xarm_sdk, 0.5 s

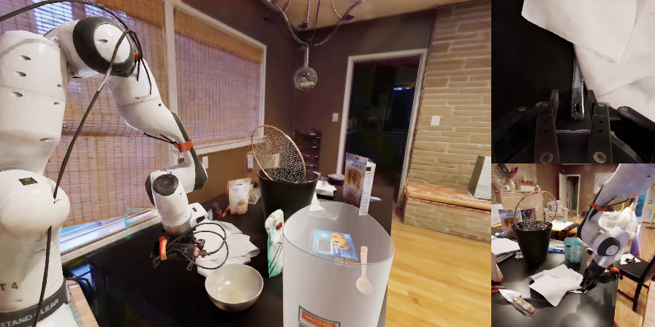R 405 69 39, 33 27 -90, 61 -79 -1, 39. Camera -6 -596 531, 71 68 -20, 70 -72 2
arm.set_servo_cartesian([404.5, 69.4, 38.6, -179.4, -25.4, 37.6])
arm.set_gripper_position(370)

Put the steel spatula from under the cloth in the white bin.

arm.set_servo_cartesian([403.1, 64.4, 20.3, -180.2, -24.6, 37.9])
arm.set_gripper_position(375)
